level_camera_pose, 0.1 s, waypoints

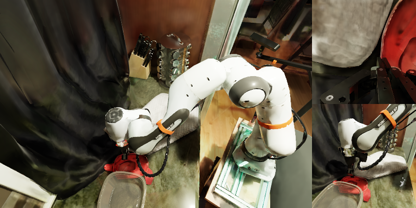R -150 855 368, 0 100 0, 10 0 -100, 3. Camera 880, 0 78 63, 100 0 0
R463714342500600500510500400003

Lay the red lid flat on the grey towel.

R463712342501600500510500401000
